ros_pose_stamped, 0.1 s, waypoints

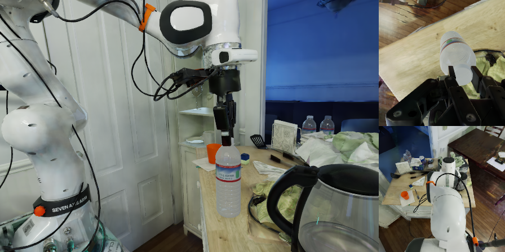R 285 -347 247, -1 -7 -100, 93 36 -3, 29. Camera -124 -618 384, 70 69 -20, 70 -72 -4
pose: {position: {x: 0.2846, y: -0.3474, z: 0.2474}, orientation: {x: 0.564, y: 0.825, z: -0.031, w: 0.017}}
gripper: {position: 0.0290}

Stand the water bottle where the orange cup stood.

pose: {position: {x: 0.3152, y: -0.3060, z: 0.2464}, orientation: {x: 0.567, y: 0.823, z: -0.014, w: 0.021}}
gripper: {position: 0.0004}
